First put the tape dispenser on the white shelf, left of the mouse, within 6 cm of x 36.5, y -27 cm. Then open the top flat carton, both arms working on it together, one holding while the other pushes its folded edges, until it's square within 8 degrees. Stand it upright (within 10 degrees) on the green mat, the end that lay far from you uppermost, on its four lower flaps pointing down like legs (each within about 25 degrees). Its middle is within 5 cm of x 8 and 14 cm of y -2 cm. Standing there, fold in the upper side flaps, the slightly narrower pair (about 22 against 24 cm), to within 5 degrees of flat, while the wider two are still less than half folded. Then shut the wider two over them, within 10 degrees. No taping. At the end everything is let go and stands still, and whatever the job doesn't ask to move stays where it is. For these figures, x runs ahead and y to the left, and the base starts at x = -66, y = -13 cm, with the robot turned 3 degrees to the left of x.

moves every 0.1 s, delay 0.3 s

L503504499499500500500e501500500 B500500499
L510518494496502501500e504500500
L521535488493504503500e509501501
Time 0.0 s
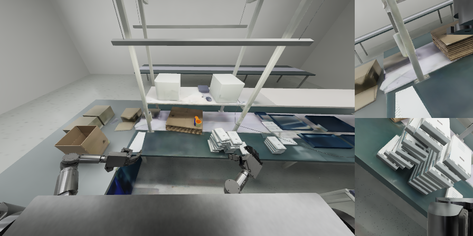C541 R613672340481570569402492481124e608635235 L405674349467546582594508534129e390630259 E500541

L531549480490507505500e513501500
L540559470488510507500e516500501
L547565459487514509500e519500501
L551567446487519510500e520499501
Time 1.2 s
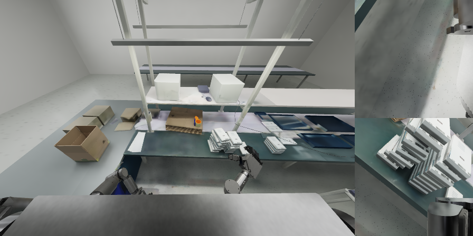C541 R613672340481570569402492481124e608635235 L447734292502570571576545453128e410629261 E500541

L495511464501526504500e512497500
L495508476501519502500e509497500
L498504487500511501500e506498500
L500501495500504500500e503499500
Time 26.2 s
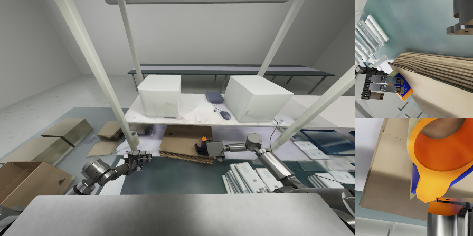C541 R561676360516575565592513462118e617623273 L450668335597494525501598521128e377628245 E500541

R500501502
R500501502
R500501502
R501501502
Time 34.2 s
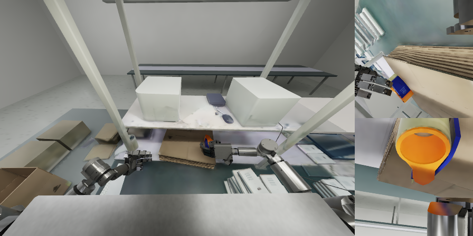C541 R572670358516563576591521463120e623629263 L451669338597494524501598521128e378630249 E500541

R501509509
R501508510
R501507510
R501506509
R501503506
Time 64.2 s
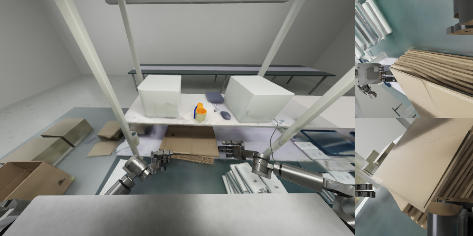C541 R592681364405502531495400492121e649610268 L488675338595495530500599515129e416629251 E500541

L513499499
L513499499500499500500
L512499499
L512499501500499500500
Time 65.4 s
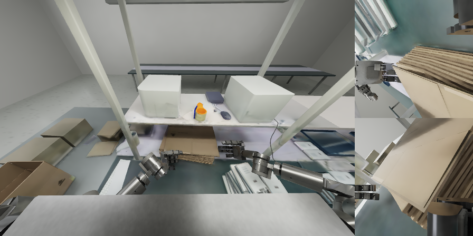C541 R592681364405502531495400492121e649610268 L503675339594496533499599513129e431623255 E500541

L501499504
L500494502
L500489503
L501488502502500500500
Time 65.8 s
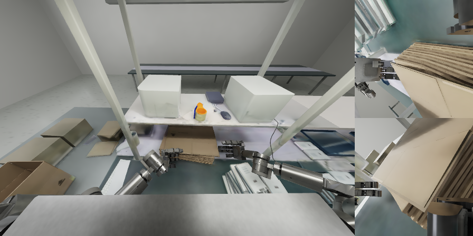C541 R592681364405502531495400492121e649610268 L503675343594496533499599514128e432622257 E500541

L501487501504500500500
L500487501506500500500
L500488501507500500500
L501489503506500501500
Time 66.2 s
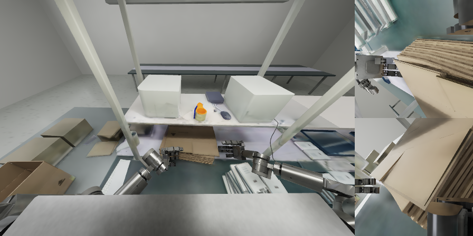C541 R592681364405502531495400492121e649610268 L504671344594495533499599515128e432622257 E500541

L501489504506500501500
L500490505505500500500
L501489506504500500500
L501489506503500500500
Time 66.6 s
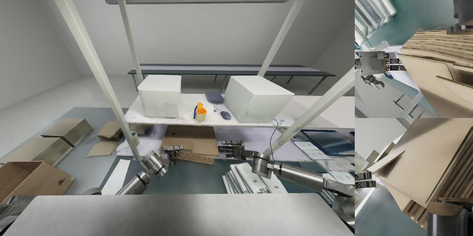C541 R592681364405502531495400492121e649610268 L504666344594493533498597525128e431623256 E500541

L501489507503500500500
L501490508503500500500
L501490507503500500500
L500494504
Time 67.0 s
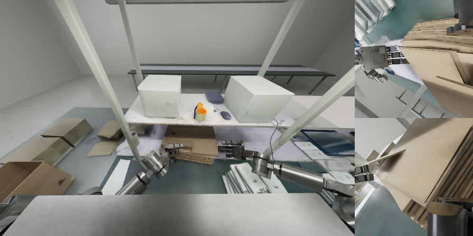C541 R592681364405502531495400492121e649610268 L504661347594491532498595530128e431622256 E500541

hold
hold
hold
R499500504500499500500 L499501505
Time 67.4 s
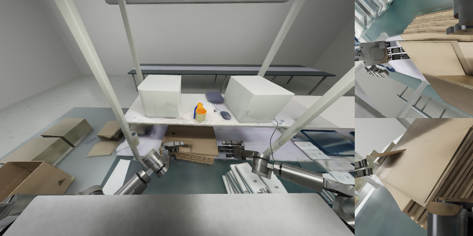C541 R592681364405502531495400492121e649610268 L504659349594491532498594533128e431622257 E500541

R498499507500498500500 L498502510500502500500
R499498507500498500500 L498502511
R499498504 L498501507
R498498503500499501500 L498502506
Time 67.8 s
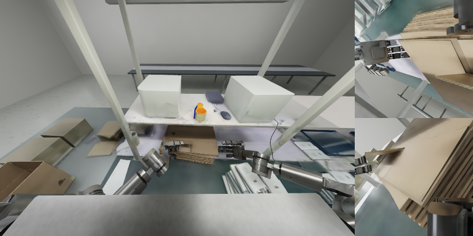C541 R592681365404503529494400492121e649609269 L504658350595490531499594534128e431622258 E500541

R497499504 L498504507500501500500
R497499505500499500500 L498503507
R498499503 L499501505
R496499502 L500502503500501500500
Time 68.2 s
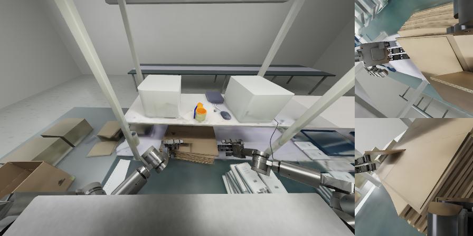C541 R591680367404503527495400492121e649608271 L504659354595490530499594534128e431621261 E500541

R494499502 L500504502
R494499502500499500500 L499504502
R497499501e495506498 L499503502
R497499501e495507497 L500503501
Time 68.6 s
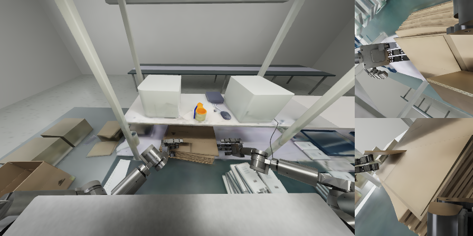C541 R590680368404503527495400492121e647609272 L503661356595490529500594534128e430621262 E500541

R496500501 L500503501
R495500501 L500502501
R496499501 L500502500
R497499500 L500502500
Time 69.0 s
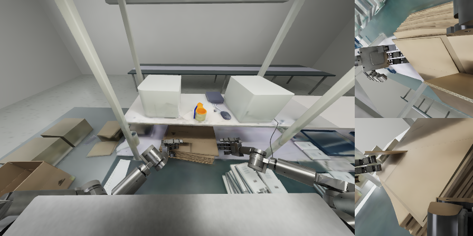C541 R588680369403503526495400491121e646610272 L503662356595490528500594533128e430621262 E500541

R497500500 L500502500
R497500500
R498499500 L500501501
R498500501 L500501501
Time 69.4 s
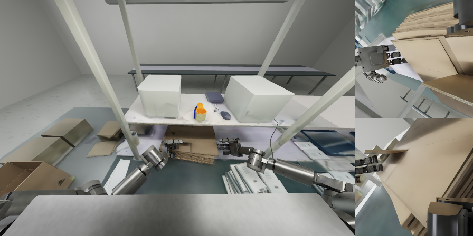C541 R587680369403503526495400492121e645611272 L503663356595490528500594533128e430621263 E500541

R497500501 L500501500
R497499500 L500502500
R498499500 L500502500
R498500500 L500501500
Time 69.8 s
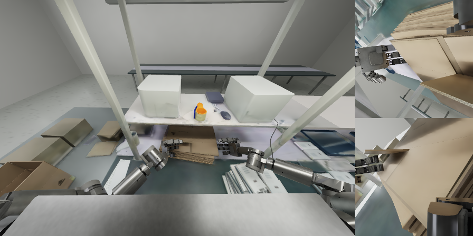C541 R585680369403503525495400492121e644611273 L503664357595490529500594534127e430621263 E500541

R498500500 L500502500
R497499501 L500502500
R497499501 L500501500
R498500500 L500502500
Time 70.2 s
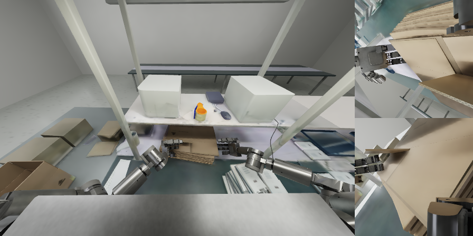C541 R585680369403503525495400492121e644611273 L503664357595490529500594534127e430620263 E500541

hold
hold
hold
hold
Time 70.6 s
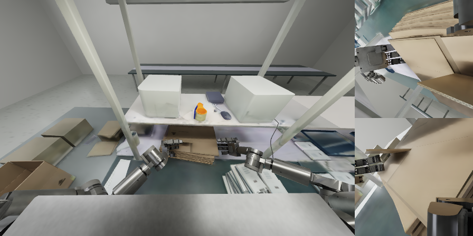C541 R584680369403503525495400492121e643612273 L502665358595490529500594534126e430620263 E500541

R499493499501500500500
R499487498503500500500
R499489498
R500490497502500500500
R499487497504500500500
R499489498503500500500
